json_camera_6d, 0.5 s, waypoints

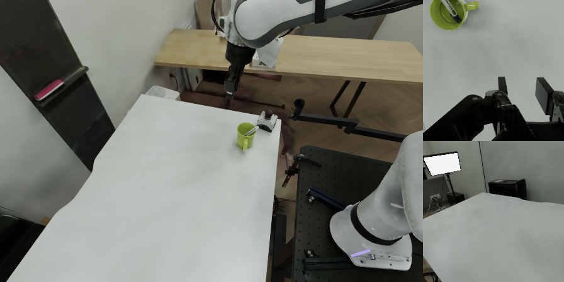R 65 -155 695, -8 64 77, -36 70 -62, 32. Camera 830, 0 -62 -78
{"arm": {"position": [0.065, -0.155, 0.695], "rotation": [0.930, 0.326, -0.170, -0.358, 0.698, -0.620], "gripper": 0.032}}

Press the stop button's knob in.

{"arm": {"position": [0.094, -0.171, 0.762], "rotation": [0.922, 0.340, -0.186, -0.380, 0.701, -0.604], "gripper": 0.025}}
